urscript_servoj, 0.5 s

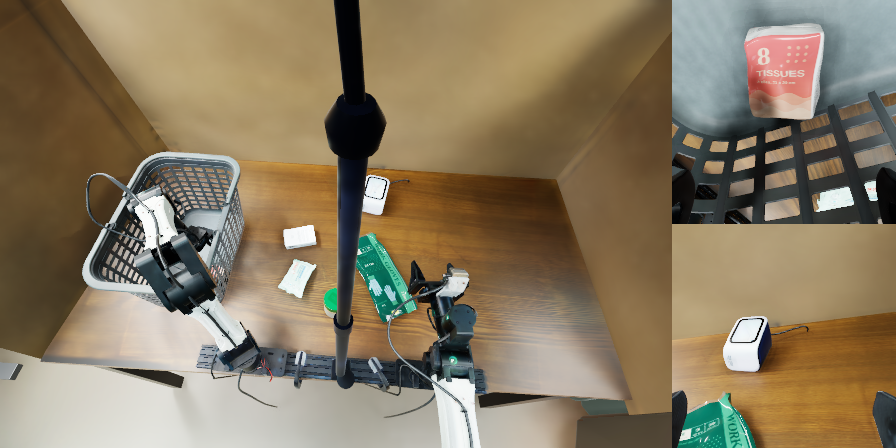R joints 1 2 0 -1 -6 11, 246 -229 190, 99 12 -5, 11 -98 -19, 102. L joints 39 104 86 -84 7 -29, 236 413 144, -8 -22 -97, 92 -39 2, 88. Camera -147 15 979, 54 3 -84, 8 -100 1
servoj([0.0131, 0.0328, 0.0029, -0.0230, -0.1114, 0.1844]) # right
rq_move(0) # right
servoj([0.6789, 1.8174, 1.5072, -1.4740, 0.1157, -0.5036]) # left
rq_move(34) # left

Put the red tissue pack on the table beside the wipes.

servoj([0.6750, 1.7953, 1.4421, -1.3735, 0.0687, -0.5283]) # left
rq_move(38) # left
